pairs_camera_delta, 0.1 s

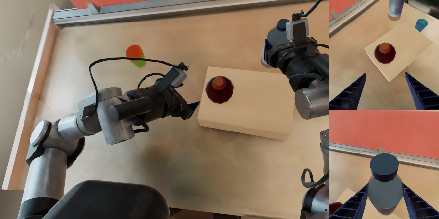R 336 -213 686, -7 -71 70, 95 -26 -17, 64. L 76 -49 713, 71 -25 66, 60 71 -38, 80. Camera 993, -24 -30 -92

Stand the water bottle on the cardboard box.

R: position x=-22 y=+56 z=+55 rotation rx=-0.9 ry=+0.0 rz=-0.1 grip=-41 | L: position x=+0 y=+0 z=+0 grip=+1
